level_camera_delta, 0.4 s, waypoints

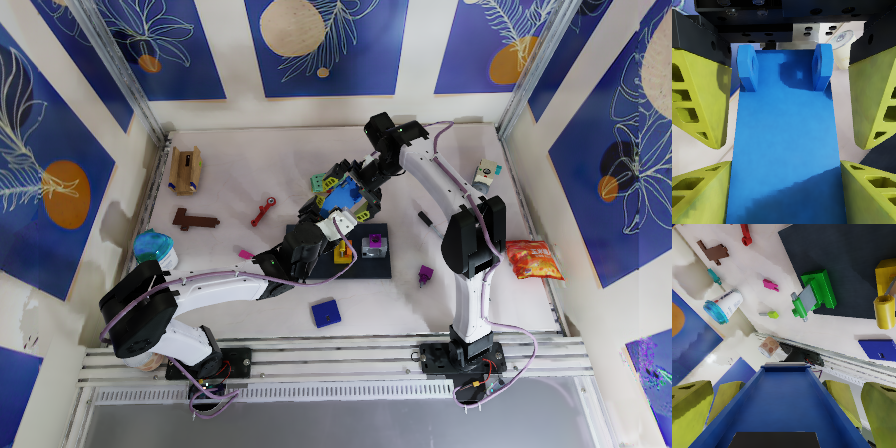R -5 740 496, -72 66 -22, 67 59 -45, 89. L -25 745 476, 36 24 90, 67 60 -43, 60. Camera 949, -2 86 51, 100 2 0

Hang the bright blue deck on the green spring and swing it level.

R502492497503500500501 L500500500500500500459
